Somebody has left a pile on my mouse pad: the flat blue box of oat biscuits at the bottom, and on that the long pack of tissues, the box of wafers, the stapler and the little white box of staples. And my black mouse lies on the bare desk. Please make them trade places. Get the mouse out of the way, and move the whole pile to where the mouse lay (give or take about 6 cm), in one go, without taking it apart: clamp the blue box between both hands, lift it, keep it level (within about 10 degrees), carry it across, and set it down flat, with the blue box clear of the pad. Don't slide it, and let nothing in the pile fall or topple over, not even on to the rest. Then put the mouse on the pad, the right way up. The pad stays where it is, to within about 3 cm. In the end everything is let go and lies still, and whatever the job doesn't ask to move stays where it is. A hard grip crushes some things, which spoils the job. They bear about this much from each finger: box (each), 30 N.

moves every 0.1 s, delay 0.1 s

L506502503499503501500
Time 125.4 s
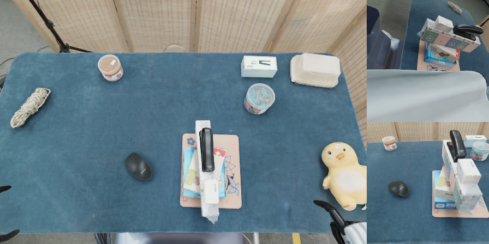C569 R575653240423559527501460592104e607578183 L383664249547578541485462591105e370588187

L512503507498505502500
L526507515496512505495
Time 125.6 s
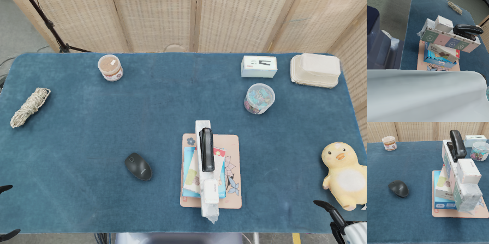C569 R575653240423559527501460592104e607578183 L385664251547579538488463592105e370587189

L537510521495517507495
L549512528493522508494
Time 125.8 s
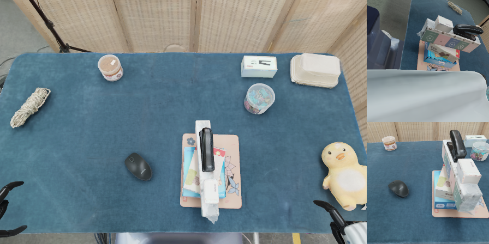C569 R575653240423559527501460592104e607578183 L392666255547583530501466594102e370585194

L554514532492524510500
L557514534492525511495
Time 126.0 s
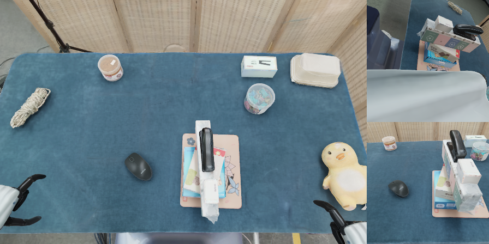C569 R575653240423559527501460592104e607578183 L403669261545588517519472594098e372582202

L557515533491526510500
L557514534492526510495
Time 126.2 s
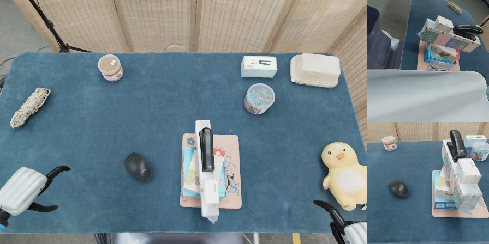C569 R575653240423559527501460592104e607578183 L415673267540591503537480591094e374579212

L557514534493526511500
L551513530493523510500
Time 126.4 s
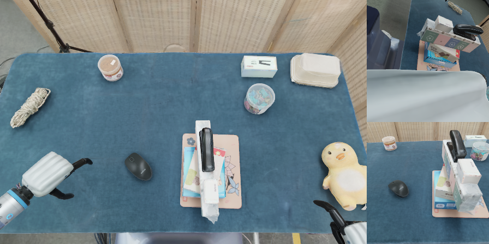C569 R575653240423559527501460592104e607578183 L426676274533594492554489583091e379577223

L545512526494520509500
L530509518496514507500
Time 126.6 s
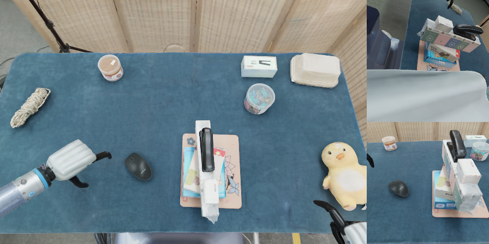C569 R575653240423559527501460592104e607578183 L433677279528595485563494578091e384576229

L520506510498510505500
L508504504499505503500
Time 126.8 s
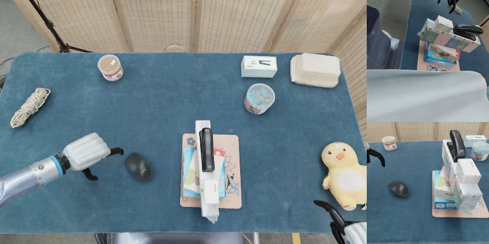C569 R575653240423559527501460592104e607578183 L440679282521596480571499571091e389576235

L503502501
hold
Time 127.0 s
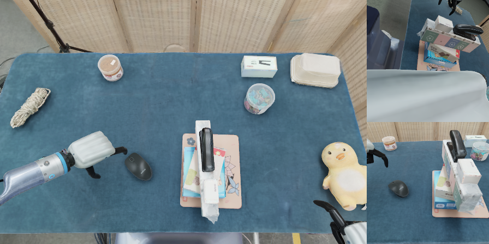C569 R575653240423559527501460592104e607578183 L440679283520596480572500570091e390576237

hold
hold
